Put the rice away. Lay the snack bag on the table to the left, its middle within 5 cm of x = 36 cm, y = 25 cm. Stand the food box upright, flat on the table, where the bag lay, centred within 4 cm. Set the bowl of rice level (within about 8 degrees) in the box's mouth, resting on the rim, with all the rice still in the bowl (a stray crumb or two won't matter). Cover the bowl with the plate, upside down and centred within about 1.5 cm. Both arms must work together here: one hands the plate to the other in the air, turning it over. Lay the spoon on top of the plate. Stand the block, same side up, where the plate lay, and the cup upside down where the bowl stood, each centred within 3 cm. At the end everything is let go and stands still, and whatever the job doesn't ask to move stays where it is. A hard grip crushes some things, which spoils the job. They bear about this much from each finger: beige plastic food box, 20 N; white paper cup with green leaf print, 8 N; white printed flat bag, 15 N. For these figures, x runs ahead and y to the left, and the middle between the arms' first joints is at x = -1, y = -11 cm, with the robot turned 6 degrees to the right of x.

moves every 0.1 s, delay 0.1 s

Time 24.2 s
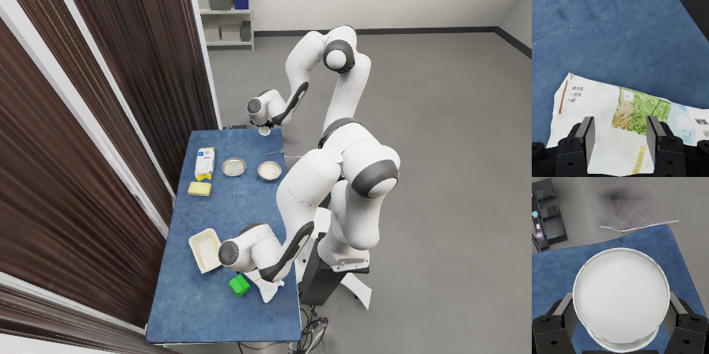C552 R498747539513582556597500478059e569611490 L491756339521594526590492457034e556612353

L479491497499465497500
L478491498500464497500
L479493498500464496500
L478496498502464495500
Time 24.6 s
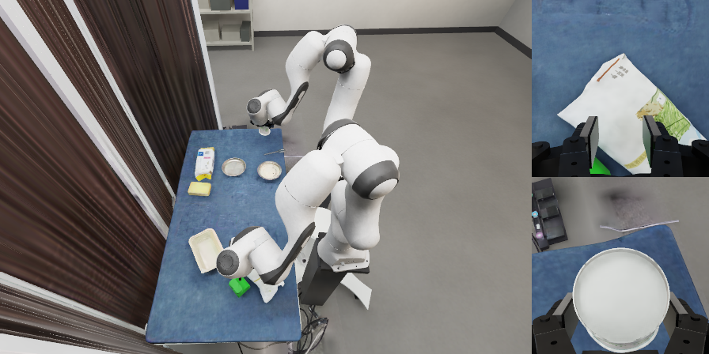C552 R498747539513582556597500478059e569611490 L482753338510594533598486511034e555612352

L477497497503464495500
L477498497504465495500
L478498497505465494500
L478499498506465493500
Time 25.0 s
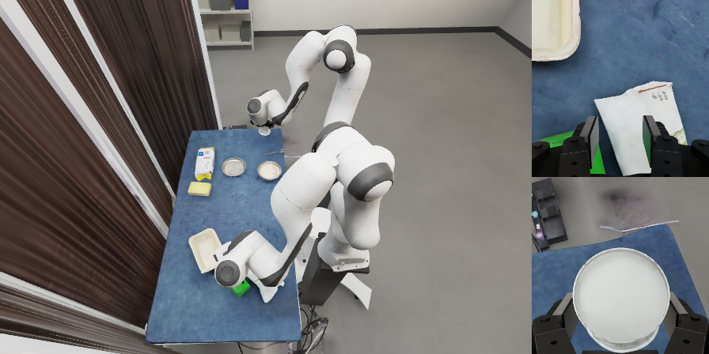C552 R498747539513582556597500478059e569611490 L473752336498592540577476559034e551613351

L478500497507465492500
L478501497508466492500
L477502497510466491500
L477504497511467490500
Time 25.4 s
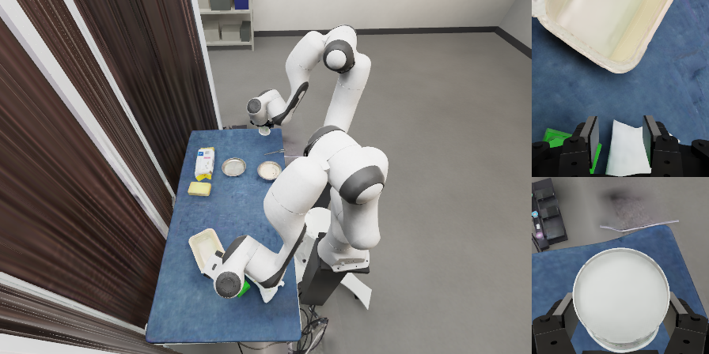C552 R498747539513582556597500478059e569611490 L464753335487588546533460585034e545616350

L477506497511468490500
L478506498511469490500
L480506498512471491500
L483506497511476492500
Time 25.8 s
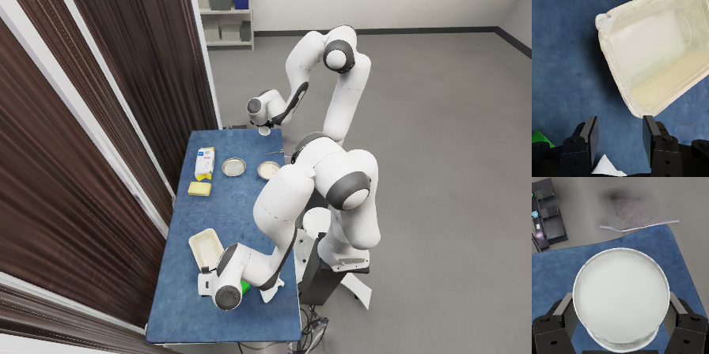C552 R498747539513582556597500478059e569611490 L456755334477582552484444581034e538619348

L485505497509480494500
L489503499505487496500
L493501500503492498500
L496500500502496499500
